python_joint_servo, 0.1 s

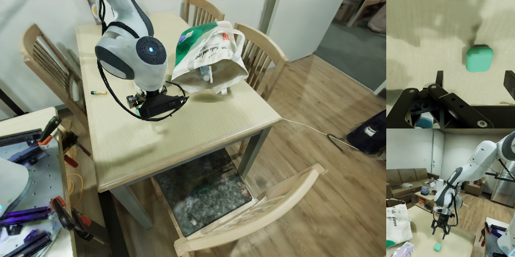R joints 9 27 1 -133 62 148 -137, 467 146 70, -4 48 -88, -100 -2 3, 77. Camera 361 -421 590, 31 55 -78, 87 -49 0
arm.servo_j([0.153, 0.479, 0.020, -2.327, 1.090, 2.584, -2.399])
arm.gripper.move(0.077)

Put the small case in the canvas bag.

arm.servo_j([0.161, 0.478, 0.055, -2.364, 1.132, 2.636, -2.469])
